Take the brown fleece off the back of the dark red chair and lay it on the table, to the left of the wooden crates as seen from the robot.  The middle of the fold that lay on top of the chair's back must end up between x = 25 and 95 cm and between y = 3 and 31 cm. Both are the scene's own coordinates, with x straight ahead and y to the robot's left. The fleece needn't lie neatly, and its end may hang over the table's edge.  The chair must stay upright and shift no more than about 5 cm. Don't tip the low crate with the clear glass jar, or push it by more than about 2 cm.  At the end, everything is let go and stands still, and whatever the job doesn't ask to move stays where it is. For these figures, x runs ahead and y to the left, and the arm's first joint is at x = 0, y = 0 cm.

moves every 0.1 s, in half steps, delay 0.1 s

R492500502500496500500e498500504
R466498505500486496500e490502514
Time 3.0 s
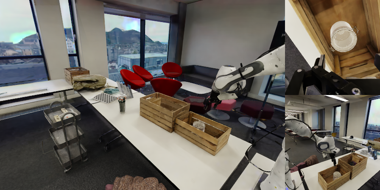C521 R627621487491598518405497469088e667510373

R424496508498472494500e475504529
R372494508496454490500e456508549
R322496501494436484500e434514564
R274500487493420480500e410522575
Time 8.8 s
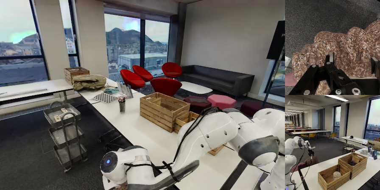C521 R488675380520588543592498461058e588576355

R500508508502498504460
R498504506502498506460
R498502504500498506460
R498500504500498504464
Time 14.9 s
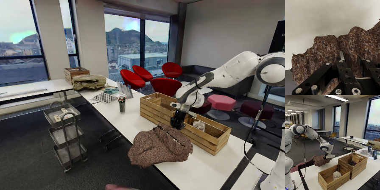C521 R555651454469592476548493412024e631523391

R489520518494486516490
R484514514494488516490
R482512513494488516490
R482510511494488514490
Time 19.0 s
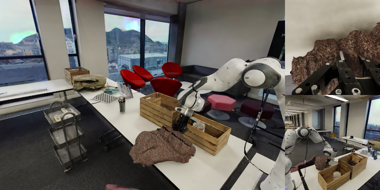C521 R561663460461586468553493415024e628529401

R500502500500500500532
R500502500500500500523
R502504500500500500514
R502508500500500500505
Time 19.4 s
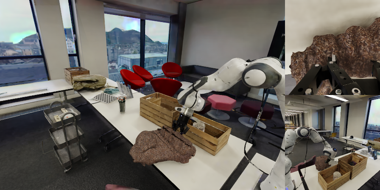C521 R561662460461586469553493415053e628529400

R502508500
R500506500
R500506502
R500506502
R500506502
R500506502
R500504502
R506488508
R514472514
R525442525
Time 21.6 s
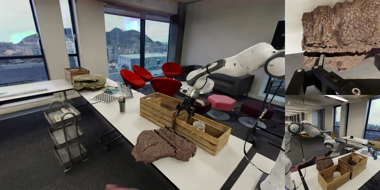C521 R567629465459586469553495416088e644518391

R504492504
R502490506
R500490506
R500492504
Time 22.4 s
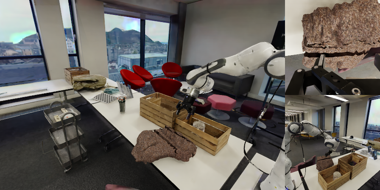C521 R568628466461586468553493415088e644518391

hold
hold
hold
hold
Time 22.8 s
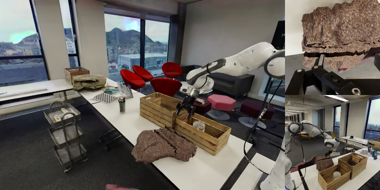C521 R568628466461586468553493415088e644518391

hold
hold
hold
hold
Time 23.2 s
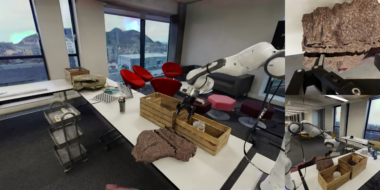C521 R568628466461586468553493415088e644518391

hold
hold
hold
hold
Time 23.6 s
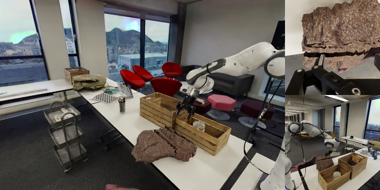C521 R568628466461586468553493415088e644518391

done
